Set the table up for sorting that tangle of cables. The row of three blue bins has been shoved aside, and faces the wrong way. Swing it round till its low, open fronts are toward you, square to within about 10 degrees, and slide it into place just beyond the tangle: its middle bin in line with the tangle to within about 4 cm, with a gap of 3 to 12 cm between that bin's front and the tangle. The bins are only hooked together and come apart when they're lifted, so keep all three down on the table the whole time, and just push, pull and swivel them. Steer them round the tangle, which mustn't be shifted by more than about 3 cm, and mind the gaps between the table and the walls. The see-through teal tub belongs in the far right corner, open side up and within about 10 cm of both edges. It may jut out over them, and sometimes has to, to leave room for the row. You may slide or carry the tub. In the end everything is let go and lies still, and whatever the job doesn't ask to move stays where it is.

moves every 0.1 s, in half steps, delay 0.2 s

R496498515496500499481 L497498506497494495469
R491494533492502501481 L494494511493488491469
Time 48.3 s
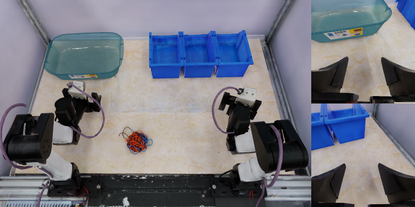C561 R580717377533518593594498467087 L423720386517522596598502482087

R473476571484502501487 L488484526483470479477
R457454605477504502500 L483466544479456468500
R431436617469500503500 L477448555476438460500
R420432607459498504500 L468454548469426453500
R411452589449492504500 L462474535459418449500
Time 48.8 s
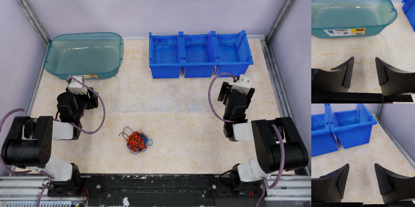C561 R574708393531522592595497469068 L422716392507528596599490496056

R403472576443486505500 L458486524456414448500
R392494570440480507500 L457490517457410449500
R380500568440476509500 L459496514457408451500
R367512570442472509500 L462510508455408450500
R360520569444472509500 L463514504455406452500
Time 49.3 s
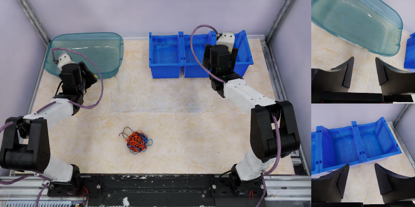C561 R554693416520542588598496479068 L418706402476547585583464543056

R368546556446474508500 L464514500459406455500
R376566541446476506500 L466514499460406457500
R410572516455482505500 L465522492462410460500
R435564500463488504500 L466528486461412463500
R466542483475494504500 L467530477466428472500
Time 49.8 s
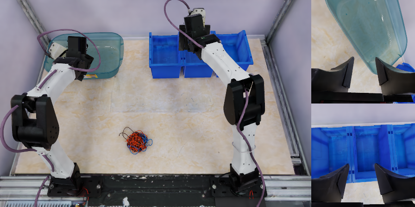C561 R529697434504564577600497497068 L416704412459572556539458582056

R480512485487498504500 L466528470471440481500
R486496488495498503500 L470520461477460492500
R486488496 L477510466484474498500
R486486498 L482504473490486500500
R486486500 L483500481493490503500
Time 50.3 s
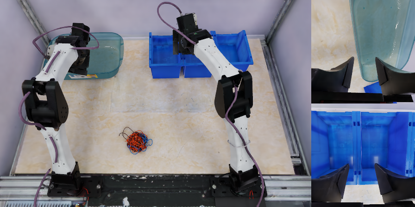C561 R527704432502573569600497500068 L414708411456584532507467594056

R488486500 L484498487495492503500
R490488500 L483498489495494503500
R494494501 L483496491497494504500
L485496496
L490496498
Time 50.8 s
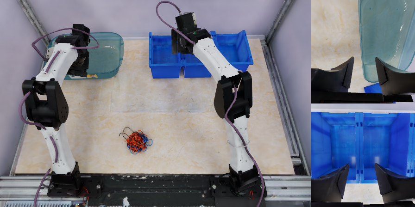C561 R525703432501572569600498500068 L414708409456585529503469595056

L494496501
L498498502
hold
hold
hold
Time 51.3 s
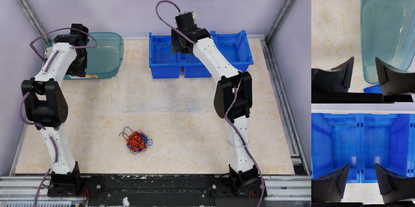C561 R525702432501572569600499500068 L412707409454584528502470595056

hold
L501512504
L501524506
R501514504 L498548512500498500500
R502524511 L495570517
R501548520 L493586519
R502570529 L490586523
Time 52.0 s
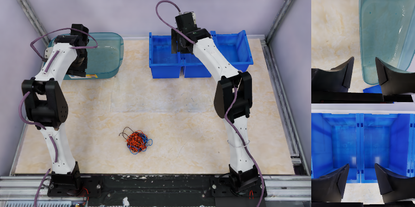C561 R525702432501572569600499500068 L412710410454584528502469595056

R503582535 L488570522
R505584533 L490556525
R506566527500500500492 L493542519504498499492
R507548521502500500492 L496534514502500498492
R508528515504500501482 L497526506500500498482
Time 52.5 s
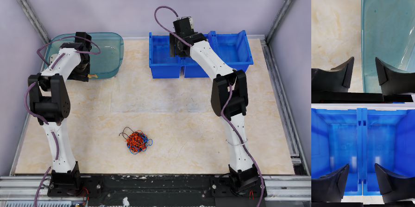C561 R524713436501573568600498501066 L410723414453584527500470595054

R506518511504500501487 L498520500500500500487
R507516509502500500491 L498518498498500500491
R507512507 L501518496
R507514505 L501516496
R507514505 L501516496
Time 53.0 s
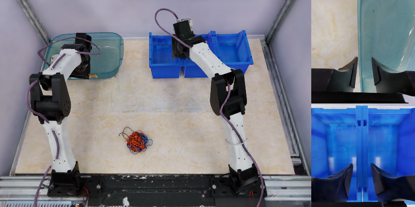C561 R524715437500572569600499500048 L410724415453584528500469595036

R507514505500500498460 L501514496498502500465
R506512503498500498460 L501510496498502500465
R504508501500500498464 L500506498500502500477
R504508501500500498475
R504508501498500498475
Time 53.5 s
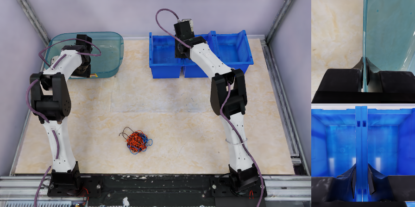C561 R524716437500572569600500500026 L410726414453584527500470595005

R504508501498500498475
R506508491498496498490
R507510481498494498490
R511512455498484498490
R515512430496474497490
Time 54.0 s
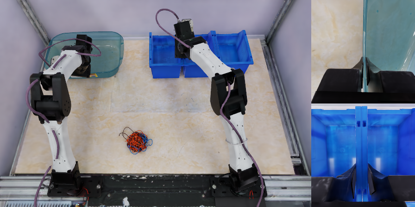C561 R524716438500571571600500500026 L410726415453584527501469595005

R522514402492464497490
R524512386486458496490
R517510407484468498490
R513512405484466498490
R512512401485462496490
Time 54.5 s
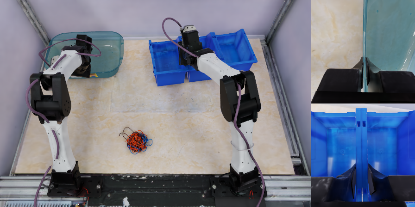C561 R528716427488567573599499516026 L410726415453584528501469595005

R514512383485452496490
R516510375483448493490
R515510377483444493490
R511510380485442494490
R510508386485440494490
